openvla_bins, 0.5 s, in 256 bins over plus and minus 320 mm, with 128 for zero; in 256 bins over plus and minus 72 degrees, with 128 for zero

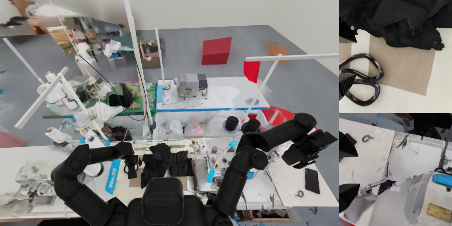R 643 254 755, 19 60 78, -34 -71 62, 42. L -251 387 1064, -2 55 83, -98 17 -13, 48. Camera 1123, -3 -66 -75

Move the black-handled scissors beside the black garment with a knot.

128 128 128 128 128 128 114 113 137 141 139 135 134 134
